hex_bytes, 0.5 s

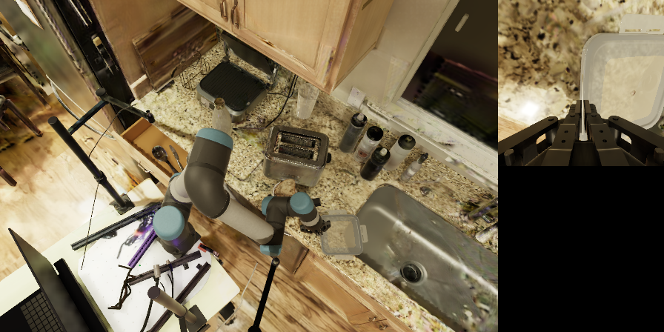R 289 1399 414, 38 92 -12, 93 -37 5, 3. Camera 1435, 0 89 46, 100 0 0

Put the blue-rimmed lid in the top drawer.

7FC836774800800800FFB
